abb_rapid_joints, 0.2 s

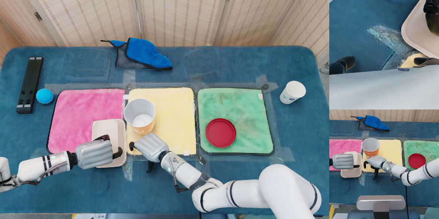R joints 74 -106 7 -74 -42 40 -22, 379 85 33, -32 45 -83, 79 61 2, 90, tips -6 78 140, -13 155 146, -20 83 87, -35 85 76, -54 85 73. L joints -56 -83 26 -48 111 76 15, 410 210 65, 27 2 -96, 11 -99 1, 88, tips 5 76 142, 16 153 148, 23 82 86, 33 89 71, 50 88 64. Camera 212 -13 850, 41 1 -91, -2 -100 -2
T_ROB_R: MoveAbsJ [73.5,-106.1,7.2,-73.6,-42.3,39.8,-21.9], vmax, fine, tool0;
T_ROB_R: g_MoveTo 90.0;
T_ROB_R: Set_thumb [-6.4,77.7,140.5];
T_ROB_R: Set_index [-13.1,155.3,145.6];
T_ROB_R: Set_middle [-20.1,83.0,87.5];
T_ROB_R: Set_ring [-35.5,85.3,75.5];
T_ROB_R: Set_little [-54.3,85.2,72.9];
T_ROB_L: MoveAbsJ [-56.3,-82.7,25.8,-48.2,111.3,76.1,15.1], vmax, fine, tool0;
T_ROB_L: g_MoveTo 87.7;
T_ROB_L: Set_thumb [5.0,75.7,141.9];
T_ROB_L: Set_index [16.3,152.6,148.2];
T_ROB_L: Set_middle [22.5,82.2,85.8];
T_ROB_L: Set_ring [33.4,88.6,70.6];
T_ROB_L: Set_little [50.1,87.8,64.2];

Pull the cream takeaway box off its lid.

T_ROB_R: g_MoveTo 94.0;
T_ROB_R: Set_thumb [-6.4,78.0,140.3];
T_ROB_R: Set_index [-13.2,154.5,145.8];
T_ROB_L: MoveAbsJ [-56.3,-83.1,26.2,-48.1,111.4,75.6,14.7], vmax, fine, tool0;
T_ROB_L: g_MoveTo 45.7;
T_ROB_L: Set_thumb [3.8,90.7,131.2];
T_ROB_L: Set_index [19.4,134.7,148.2];
